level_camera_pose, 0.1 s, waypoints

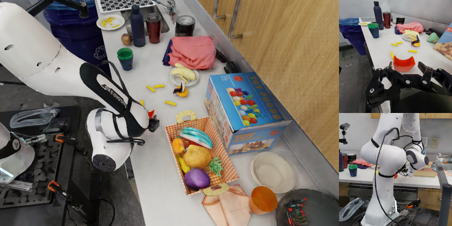R -101 737 575, 23 46 86, 97 -4 -24, 88. Camera 800, 0 78 62, 100 0 0
R475684394523546586597496476088

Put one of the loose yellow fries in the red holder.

R473672390514551585599494487077
